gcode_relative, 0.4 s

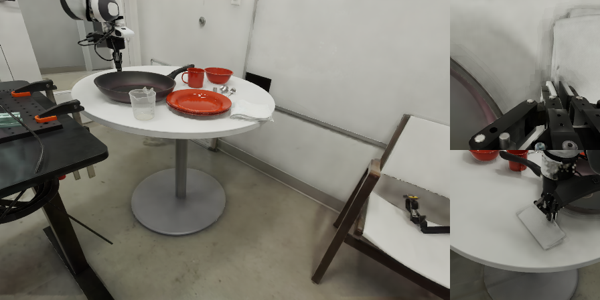R 539 293 31, 0 -1 -100, 50 87 0, 9. Camera 11 -755 341, 69 49 -53, 64 -76 12

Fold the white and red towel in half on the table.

G91 G1 X0.2 Y0.5 Z-0.2 A0.0 B0.0 C0.0 S0.1
